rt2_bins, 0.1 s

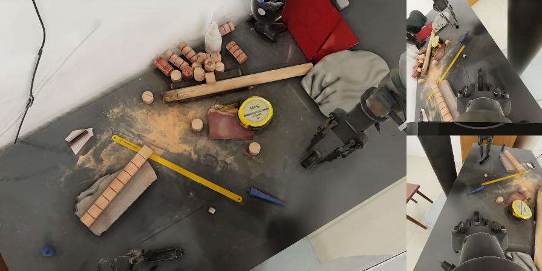R 260 -266 24, -13 57 -82, 95 30 6, 36. L 197 131 29, 20 -49 -85, -90 24 -36, 35. Camera 148 42 1098, 22 -10 -97, -40 -92 0

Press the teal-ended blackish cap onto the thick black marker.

0 128 129 126 128 128 128 156 128 127 126 128 128 128 155
